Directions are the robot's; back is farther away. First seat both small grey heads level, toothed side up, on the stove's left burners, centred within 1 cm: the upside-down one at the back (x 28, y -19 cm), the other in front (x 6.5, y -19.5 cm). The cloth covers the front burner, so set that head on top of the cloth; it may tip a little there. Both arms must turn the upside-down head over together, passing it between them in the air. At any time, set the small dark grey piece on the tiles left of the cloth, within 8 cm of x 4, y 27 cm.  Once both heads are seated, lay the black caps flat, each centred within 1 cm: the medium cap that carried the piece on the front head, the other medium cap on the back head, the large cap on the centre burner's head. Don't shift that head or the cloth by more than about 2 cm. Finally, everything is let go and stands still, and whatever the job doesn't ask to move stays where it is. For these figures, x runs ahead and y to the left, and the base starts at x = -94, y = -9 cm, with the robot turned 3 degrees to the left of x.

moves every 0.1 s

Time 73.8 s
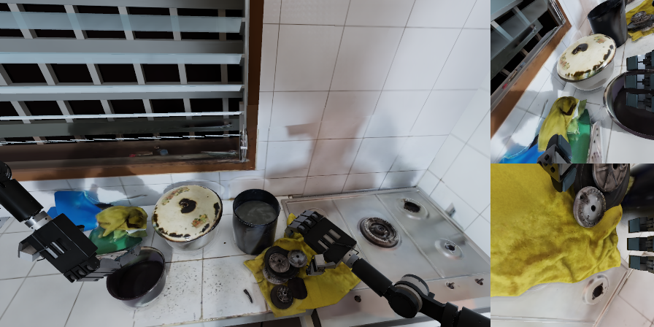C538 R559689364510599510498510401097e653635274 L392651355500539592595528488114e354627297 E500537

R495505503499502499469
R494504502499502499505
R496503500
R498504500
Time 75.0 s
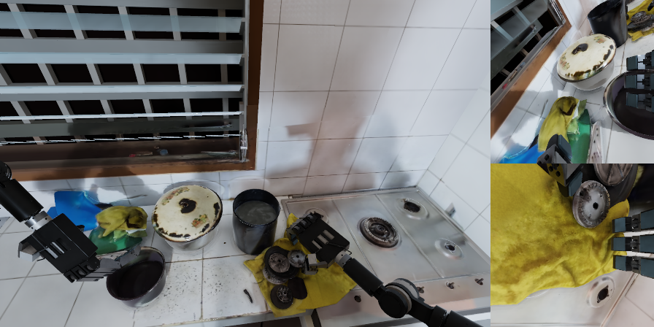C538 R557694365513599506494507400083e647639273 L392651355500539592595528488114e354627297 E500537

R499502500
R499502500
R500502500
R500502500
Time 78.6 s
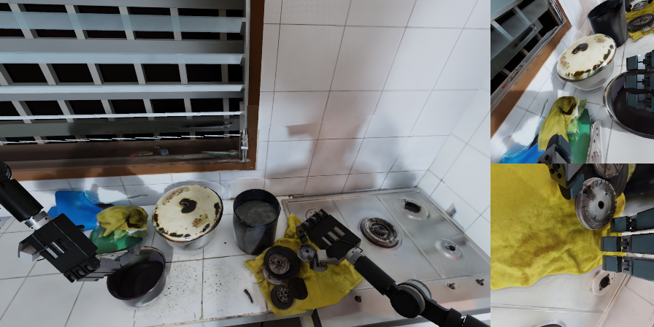C537 R566689366511599506488507401060e652636268 L390652355500539592595528488114e353628297 E500537

R578511500500512501500e540473487
R574506499501510500500e536473489
R550502499501506500500e524480493
R521500500501503499500e509492497
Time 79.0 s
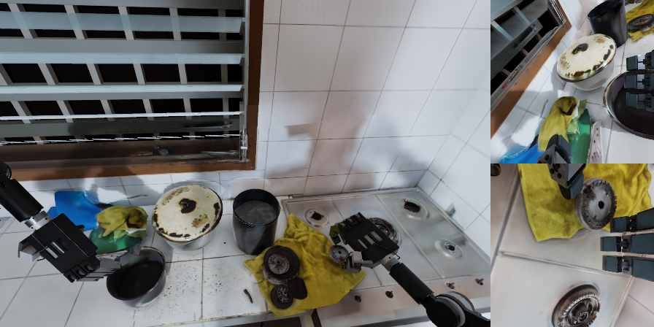C537 R592691366512599505475508403060e664627264 L391652355500539592595528488114e353628297 E500537

R504500499
hold
hold
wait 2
R500503500
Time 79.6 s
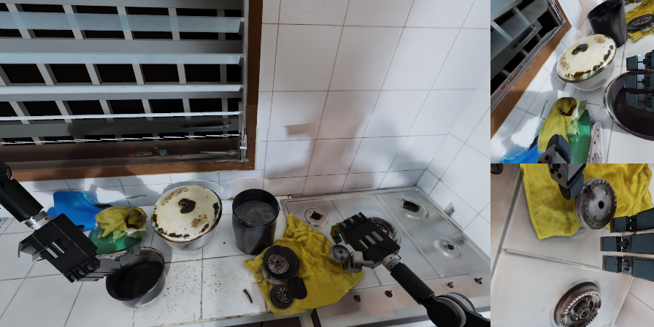C538 R593691365512599505475508403060e666626264 L392651355500539592595528488114e354627297 E500537

R502505501
R502505501500500501500
R501504500
R501505500
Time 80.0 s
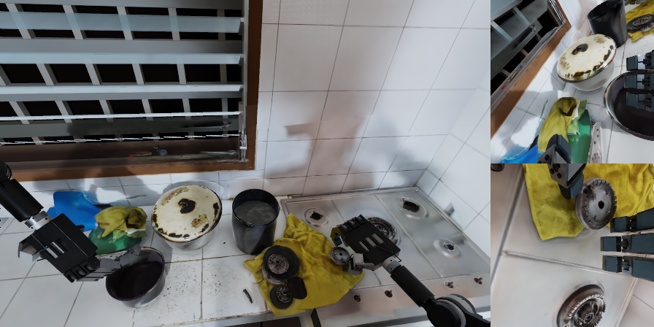C538 R594693365511599505475507403060e666626264 L392651355500539592595528488114e354627297 E500537

R501505501
R500504501
R500503500
R500503500501500501500
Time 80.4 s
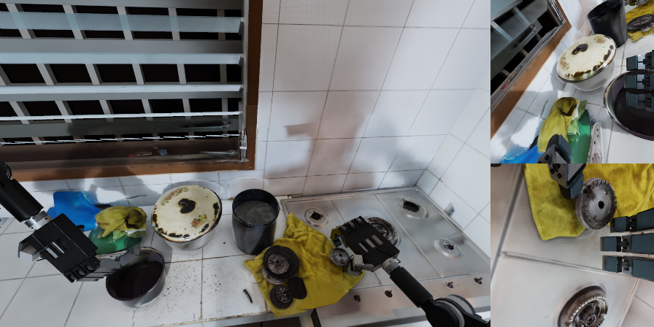C538 R594695365510599505475507404060e665627265 L392651355500539592595528488114e354627297 E500537

R500503500
R500502500
R500502500
R500502500
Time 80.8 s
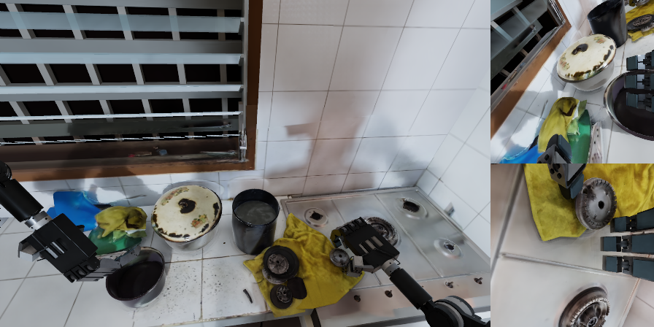C538 R594696365510599505475508404060e665627265 L392651355500539592595528488114e354627297 E500537

R500502500
R500503500
R500503500
R500502500
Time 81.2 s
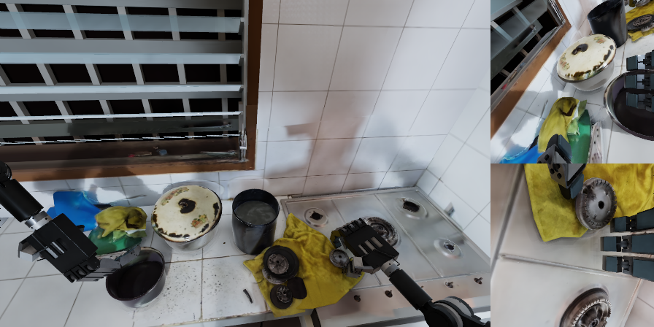C538 R594697365510599505475508404060e664628265 L392651355500539592595528488114e354627297 E500537

R500502500
R500502501
R500502501
R500502500
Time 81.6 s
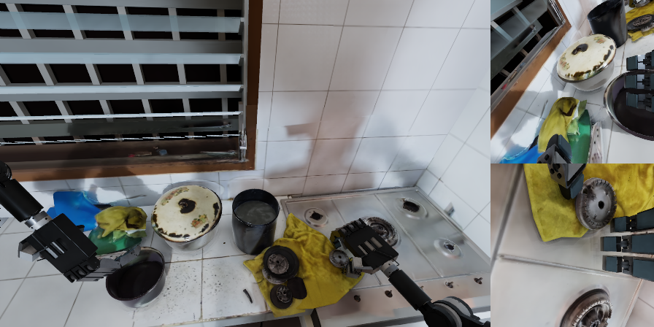C538 R594698365510599505475508404060e664628266 L392651355500539592595528488114e354627297 E500537

R500502500
hold
hold
hold
hold
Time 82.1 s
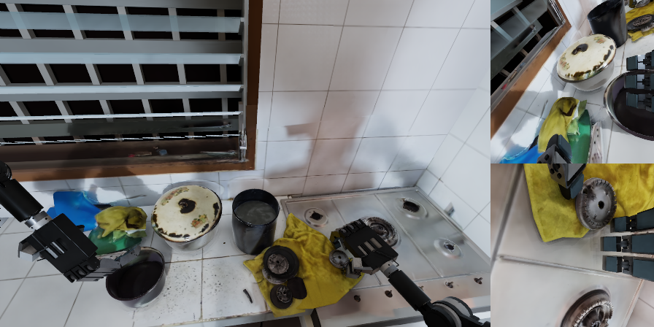C538 R594698365510599505475508404060e664628266 L392651355500539592595528488114e354627297 E500537

R500500500500500500532
R500500500500500500532
R500500500500500500507
hold
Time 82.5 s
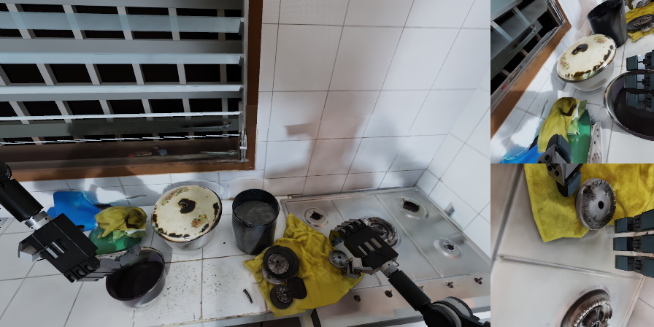C538 R594698365510599506475508404088e664628266 L392651355500539592595528488114e354627297 E500537

hold
hold
hold
hold
R500494500
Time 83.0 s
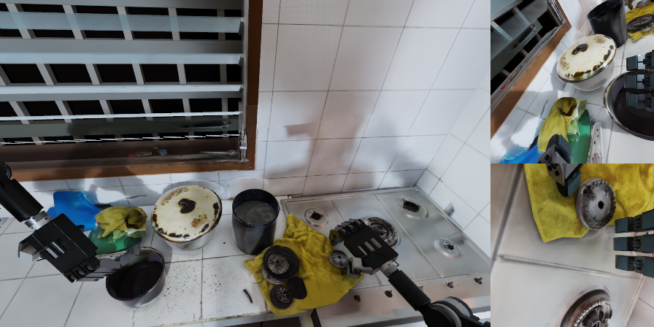C538 R594698365510599506475508404089e664628266 L392651355500539592595528488114e354627297 E500537

R500488500
R500486500
R500486500
R500487500
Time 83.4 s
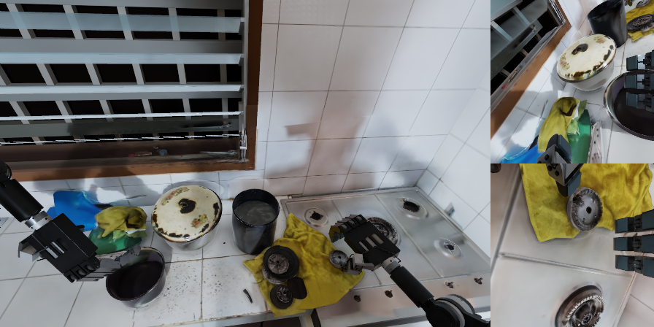C538 R593692365509599506475509404089e666626265 L392651355500539592595528488114e354627297 E500537

R500491500
R500497500
hold
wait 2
L506503501499499498500e503503499
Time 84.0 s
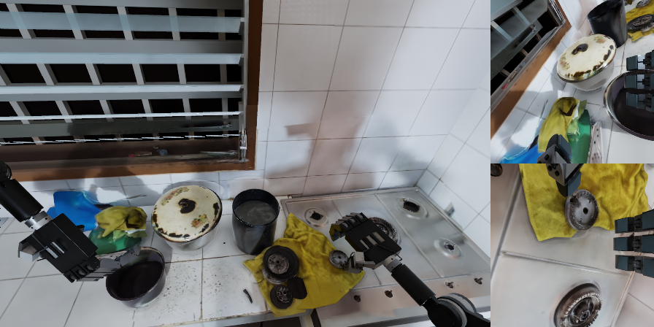C538 R593690365509599506475508404089e666626264 L392651355500539592595528488114e356628297 E500537

L524512503497497492500e514510497
L548522504494494485500e527519495
L570529504490491480500e540524493
L589530503487491476500e551525492
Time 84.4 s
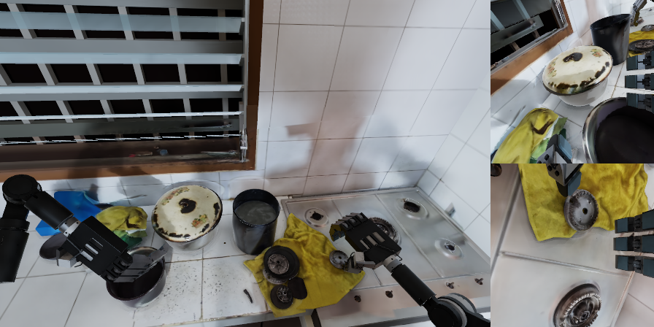C537 R592691365509599506475508404089e665626264 L414662357502549587600503496114e367636294 E500537

L603527499485491475500e559522491
L612522494483492477500e564518490
L614514489484493480500e564512490
L608506484485495484500e559506489
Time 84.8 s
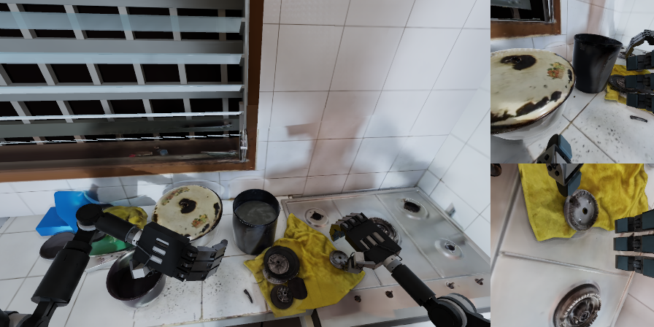C537 R592691365509599506475508404089e665626264 L456670354510565576596474509114e390643290 E500537

L594500481487498487500e551501492
L573496483490499491500e539498493
L543496489494499495500e523498495
L516498496e509499497
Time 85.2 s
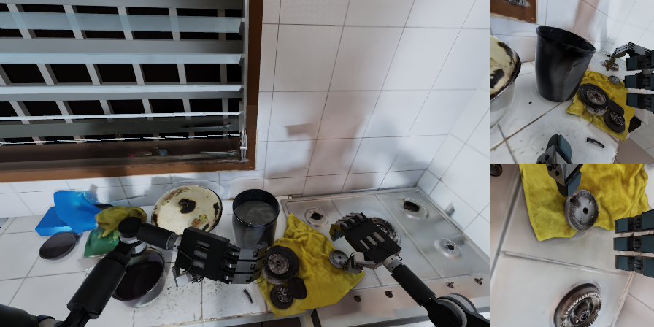C537 R592691365509599506475508404089e665626264 L488670347519574565591462516114e407643287 E500537

L503499499
hold
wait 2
L504501502499499500500e502499500
L513504508497495500500e508498500
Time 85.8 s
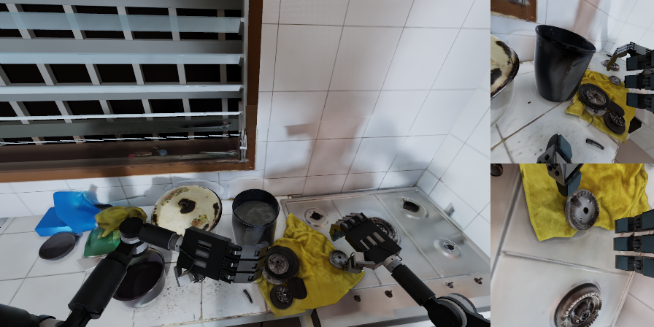C537 R592691365509599506475508404089e665626264 L489670348517574565591462519114e409642287 E500537

L524506515495491499500e515496500
L534509519493488499500e521494501
L541512521491486501500e526492501
L546515519490485502500e530490501
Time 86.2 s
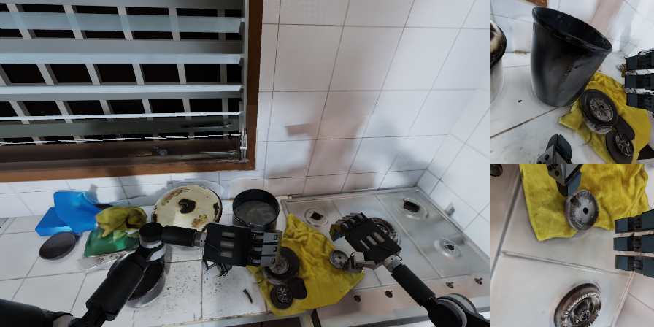C537 R592691365509599506475508404089e665626264 L504676356505582557585467541114e418640288 E500537

L547516516491485503500e531488500
L546516511491486504500e530487500
L542516506492487505500e529486500
L537514502494489505500e526486499
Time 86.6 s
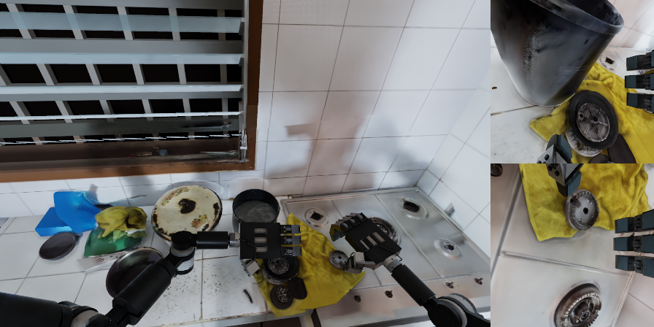C537 R592691365509599506475508404089e665626264 L523683361488588546576478561114e430634288 E500537

L530511499495491505500e521488499
L522507498496494504500e516490500
L513503499498497503500e510494500
L505501499e504498499
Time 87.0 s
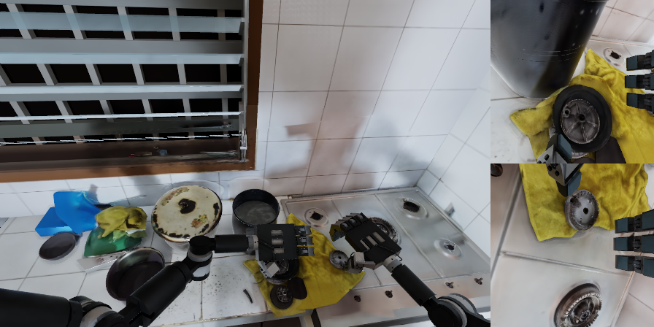C537 R592691365509599506475508404089e665626264 L530686360480589540572485568114e436631288 E500537

hold
hold
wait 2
L498503500500500499471
L497506500500500499471
